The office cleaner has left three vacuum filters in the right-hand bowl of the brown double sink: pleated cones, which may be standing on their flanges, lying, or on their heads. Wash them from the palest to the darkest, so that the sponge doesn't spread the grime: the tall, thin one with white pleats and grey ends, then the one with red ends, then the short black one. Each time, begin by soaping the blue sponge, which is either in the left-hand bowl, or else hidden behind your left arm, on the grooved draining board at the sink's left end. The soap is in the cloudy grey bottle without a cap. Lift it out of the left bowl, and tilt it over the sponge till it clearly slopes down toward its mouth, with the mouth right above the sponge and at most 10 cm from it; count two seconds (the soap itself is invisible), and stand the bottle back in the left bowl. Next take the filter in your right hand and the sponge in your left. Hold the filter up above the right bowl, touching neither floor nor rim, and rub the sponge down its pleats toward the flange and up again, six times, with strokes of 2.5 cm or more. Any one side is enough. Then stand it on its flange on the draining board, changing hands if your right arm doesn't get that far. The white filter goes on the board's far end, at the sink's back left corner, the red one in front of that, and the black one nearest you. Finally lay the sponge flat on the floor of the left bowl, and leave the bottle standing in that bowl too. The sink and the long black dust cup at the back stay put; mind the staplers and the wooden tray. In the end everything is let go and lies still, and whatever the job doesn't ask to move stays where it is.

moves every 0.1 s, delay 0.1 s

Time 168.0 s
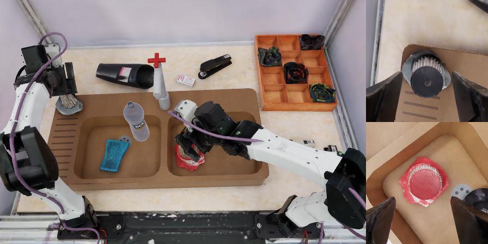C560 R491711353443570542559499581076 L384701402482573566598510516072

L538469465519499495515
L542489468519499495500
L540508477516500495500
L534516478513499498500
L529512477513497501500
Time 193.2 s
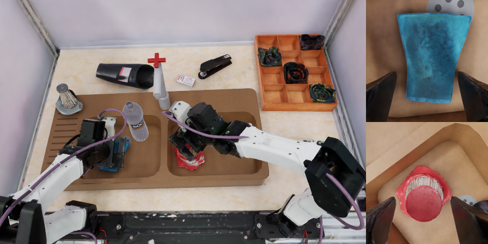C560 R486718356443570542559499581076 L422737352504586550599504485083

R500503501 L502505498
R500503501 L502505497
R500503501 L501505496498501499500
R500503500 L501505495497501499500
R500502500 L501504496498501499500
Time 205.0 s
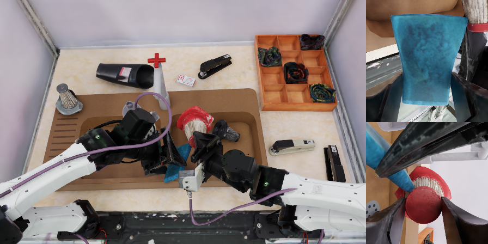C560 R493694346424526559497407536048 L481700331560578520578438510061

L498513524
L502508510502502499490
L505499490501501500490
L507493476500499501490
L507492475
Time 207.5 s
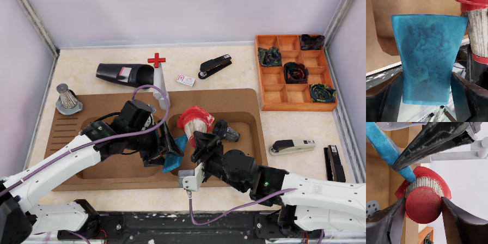C560 R493694346424526560497407536048 L479703338558579522578439514061

L511481464502501498490
L509483476503503496490
L505489496503503495490
L499502520502501496490
L497512533502500497490
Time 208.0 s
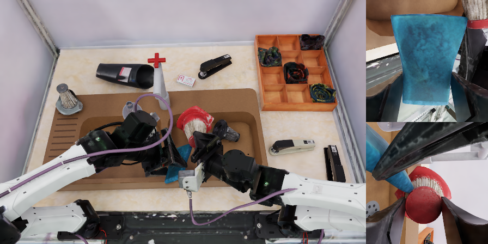C560 R493694346424526559497407536048 L482699329560578521578438510061

L496515535503500498490
L498515527503499500490
L499513515501499500490
L503503496
L506496483
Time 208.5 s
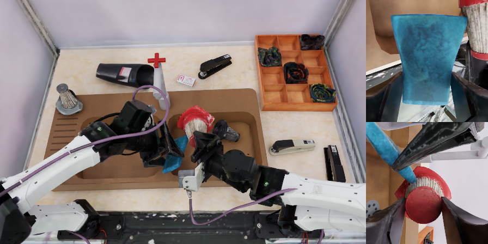C560 R493694346424526560497407536048 L479702337559578522578438512061

L507494480501498500490
L507489475501500500490
L508486474501501498490
L500489481
L493492489
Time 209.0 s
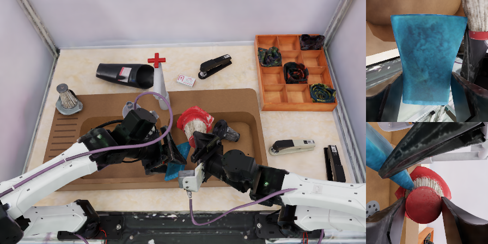C560 R493694346424526559497407536048 L482700330558578522578439511061

L488496497
L488500498
L488504498
L487507497
L486510495
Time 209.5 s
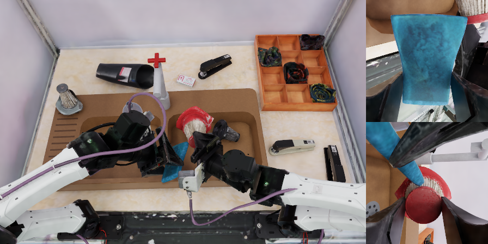C560 R492694346423526559497407536048 L479696329561576524576436510061

L486512494498501502490
L489512494498502502490
L492511494498502502490
L495510494498502502490
L496510495498502502490
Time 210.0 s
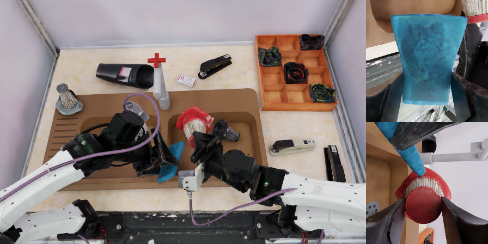C560 R492694346423526559497407536048 L477696329561575525576435510061

L496510495498501502490
L496510495498501502490
L496509496498501502490
L497505497
L499502499
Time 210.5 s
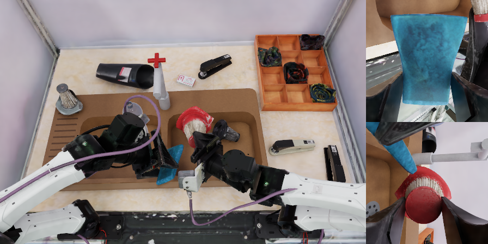C560 R492694346423526559497407536048 L476699327560577523577437511061

hold
hold
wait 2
R497504497495496499490 L486506503503501505490
R493507493490491498490 L473513507507503511490
R491508491488489498490 L466516508508504514490
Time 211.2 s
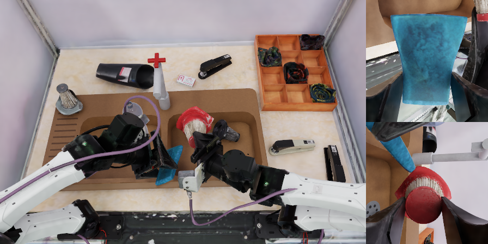C560 R492695345423527558496407538048 L474699328559578523578438510061

R488504491486487499490 L460518509510505516490
R487501492485487500490 L456519511511505517490
R486500492484486500490 L452521513512505518490
R489499493487489500490 L463516510509504515490
R489497492487488500490 L464515510509505515490
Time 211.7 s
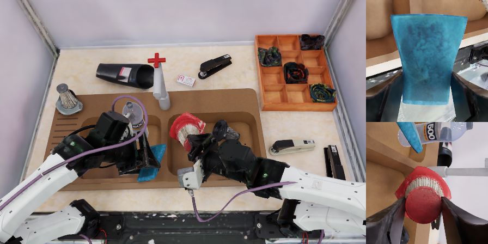C560 R488696343417536543488414550048 L460704332548583530586450501061

R488496492486488500490 L462516511509505515490
R486494494484487501490 L455518513510505516490
R489495495487490501490 L465514510508504513490
R490496494487489501490 L466513510508505513490
R490496493486488501490 L465513512509505514490
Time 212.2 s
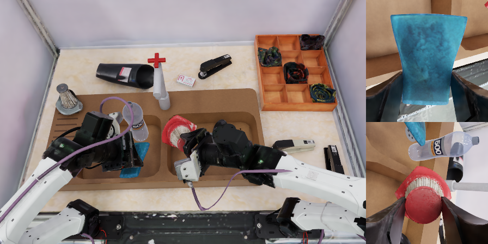C560 R484695342413541528482422560048 L447709336537585537592462494061

R488493496485488501490 L458516515510503515490
R487491496485487502490 L456518519510503516490
R487492494484487502490 L459519523510504517490
R488493493484486501490 L462520527510504517490
R488494493483486501490 L468524532509505518490
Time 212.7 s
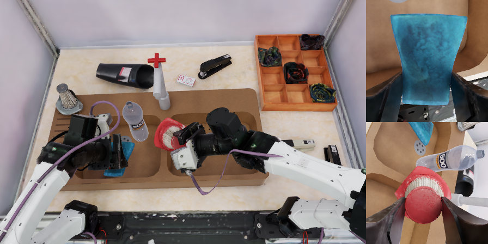C560 R479693343411544512475431568048 L433716340525587543597477490061

R488494493483486501490 L473527536508505518490
R490495492484487501490 L478527537507505518490
R494496491488489501490 L484518531506503514490
R496496491489490501490 L488516524506501510490
R498496491490491501490 L491513519507500506490
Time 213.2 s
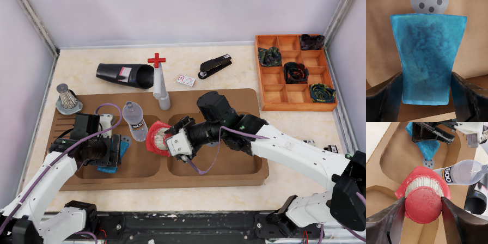C560 R474692343411544495467442575048 L425727348512589544598496483061

R497495494491492501490 L493517514505500505490
R497496495492493501490 L494519511502499505490
R499497495493493501490 L495514511503499504490
R500497495493494501490 L496510512503499503490
R500496495494494501490 L496508510503499503490
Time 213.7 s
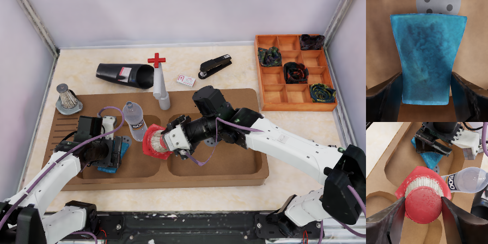C560 R472691342411544488463447577048 L423733349510589545598498482061

R500496495494494501490 L496508509503499503490
R500496495495494501490 L496509508502498503490
R500496496495494501490 L495510507502498503490
R502497496496495501490 L496507508502498503490
R502497496496496502490 L496504507502498503490
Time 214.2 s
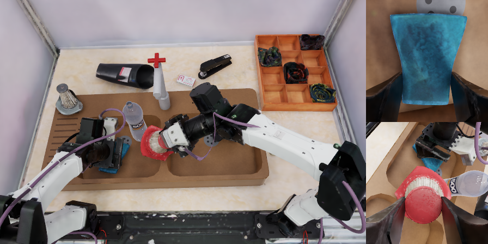C560 R471691342412544484461450577048 L423736350509589545598499482061

R503497496497496502490 L496501507502499503490
R503497496497496502490 L497500507502499502490
R503498496497497501490 L497500506502499502490
R502498496498498501490 L497500506502498502490
R500499497 L497500505
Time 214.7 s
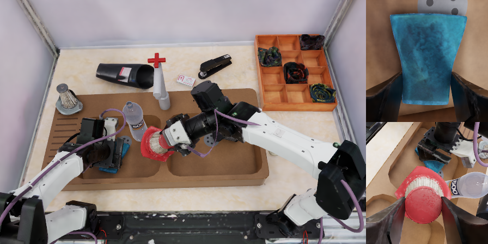C560 R471690342412542480460452578048 L423737351508588546598500481061

L498500503
L499500502
hold
hold
hold
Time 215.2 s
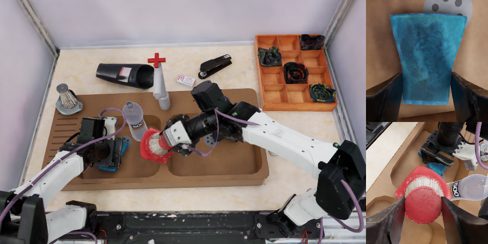C560 R471690341412542479459452578048 L422737352506588547598503483061

hold
L501500499499500500524
L501500499499500500524
L500500499499500500522
hold
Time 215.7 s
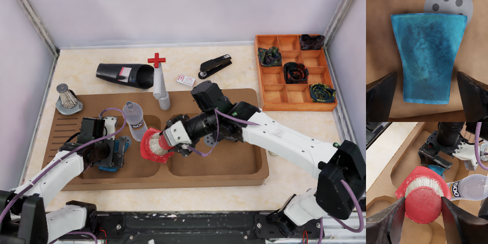C560 R471690341412542479459452578048 L422737352506588547599503483082

hold
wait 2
R499499496496496499490 L499492486496501500500
R498499492491492499490 L497484473493502501500
R497499489487490499490 L497479466491503501500
R495499487483487498490 L501467468498508499500
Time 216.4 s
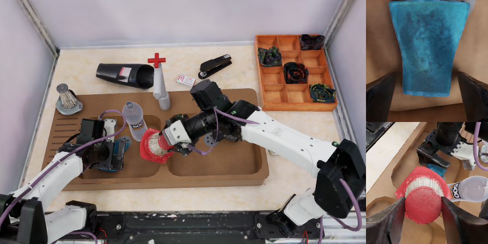C560 R471689341412541476457454578048 L421736348505590544599503483083

R496500484480485497490 L505463468503512497500
R496499484481485498490 L507468471504514497500
R488496490480484499490 L511466470507518496500
R481494496479483500490 L513466471508520496500
R483493498482486501490 L512475476506517497500
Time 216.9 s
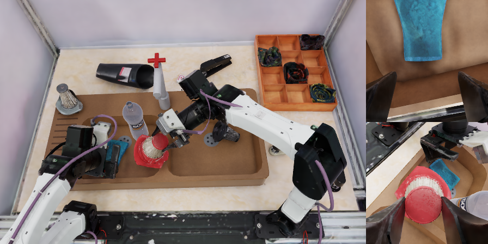C560 R464688341418536456444468577048 L422722339513585552596502472083

R493498493485490500490 L512470478509516497500
R507501485488494498490 L513465480512515498500
R509495485491496499490 L520460483514516498500
R506494489493497500490 L526457487516516498500
R505494491493498501490 L522466492512511499500
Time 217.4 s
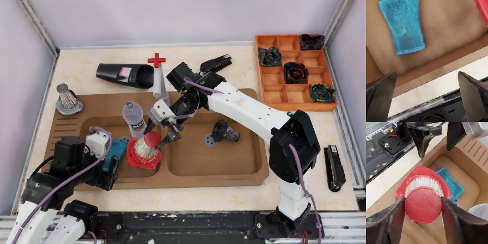C560 R462689341421533448439474575048 L428710333527575561589504455083

R504494492494498501490 L523472495510509499500
R503496495496499500490 L524472498511507499500
R502498497 L526472500511508498500
L531472505512510498500
L530476512512508498500
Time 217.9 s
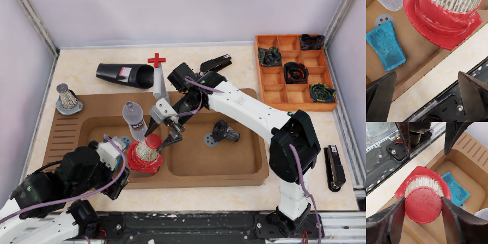C560 R463687339422530445438478575048 L440701328542568561576510436083

L531476515513508497500
L526478513511506496500
L523480515511506496500
L520482517511506496500
L520485518510507497500
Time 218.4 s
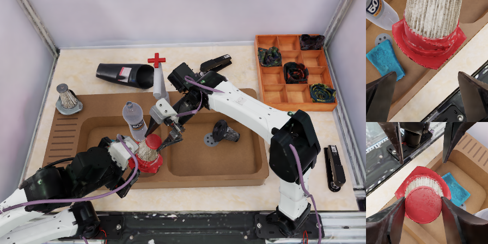C560 R463687339422530445438478575048 L447698330546564562570516431083

L519488516509507497500
L518491514507507498500
L517494511507507498500
L516496510506507498500
L515497509506507499500
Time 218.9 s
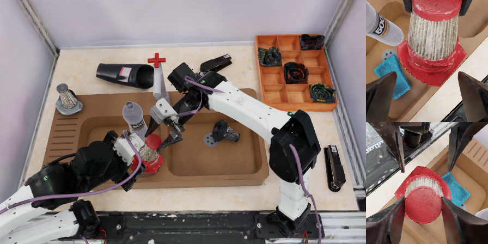C560 R463687339422530445438478575048 L452695334550559564567521428083

L514498508505506499500
L512498506504505499500
L510499505503504498500
L507499503503503498500
L506499503502503498500
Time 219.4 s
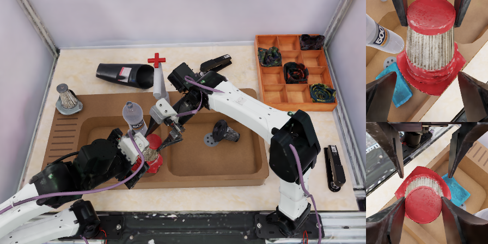C560 R463687339422530445438478575048 L454695336552557564564523427083

L505499502502503499500
L505498502502503498500
L505498502502502499500
L503499501
L502498501
